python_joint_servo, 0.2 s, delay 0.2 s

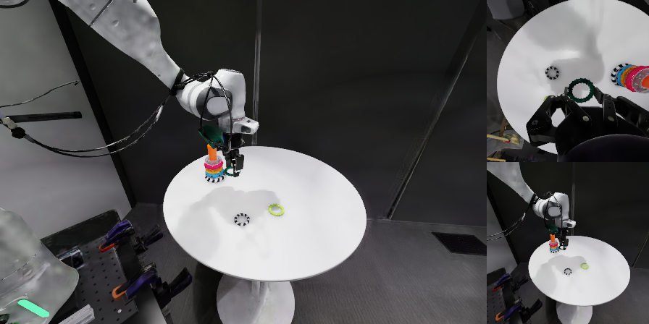R joints -1 16 -1 -122 3 138 11, 573 -22 169, 0 3 -100, 27 96 3, 64. Camera 198 -488 544, 59 64 -49, 73 -68 0
arm.servo_j([-0.023, 0.277, -0.024, -2.126, 0.060, 2.405, 0.201])
arm.gripper.move(0.064)

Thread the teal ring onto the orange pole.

arm.servo_j([0.046, 0.273, 0.000, -2.046, 0.015, 2.325, 0.314])
arm.gripper.move(0.025)
